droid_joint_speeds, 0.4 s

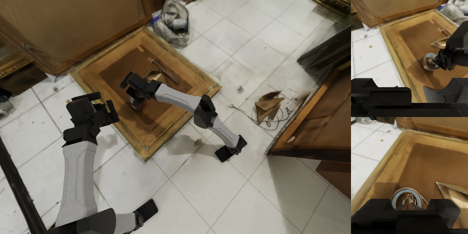R joints 30 144 135 -36 0 0, 547 -4 88, 62 34 -71, 48 -88 1, 27. L joints -17 109 102 -40 0 0, 468 169 186, 65 -20 -73, -29 -96 0, 73. Camera 120 14 780, 28 -19 -94, -55 -84 1

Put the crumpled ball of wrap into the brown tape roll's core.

[0.00, 0.01, -0.04, 0.06, 0.00, 0.00, 1.00, 0.00, 0.00, 0.00, 0.00, 0.00, 0.00, 0.00]
